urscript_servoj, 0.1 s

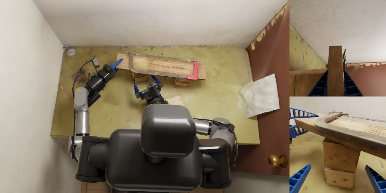R joints -34 -32 73 -106 50 53 0, 423 55 127, 87 46 -21, 47 -88 0, 100. L joints -12 23 7 -81 -66 -47 -85, 509 182 177, 77 -64 -2, 0 -4 100, 21. Camera -27 28 1275, 30 1 -96, 4 -100 0
servoj([-0.5962, -0.5602, 1.2812, -1.8525, 0.8691, 0.9184, 0.0013]) # right
rq_move(3) # right
servoj([-0.2126, 0.3971, 0.1253, -1.4147, -1.1544, -0.8216, -1.4839]) # left
rq_move(202) # left

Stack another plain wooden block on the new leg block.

servoj([-0.5892, -0.5828, 1.2893, -1.8695, 0.8756, 0.9069, 0.0032]) # right
rq_move(0) # right
servoj([-0.2174, 0.3951, 0.1263, -1.4039, -1.1501, -0.8300, -1.4736]) # left
rq_move(255) # left
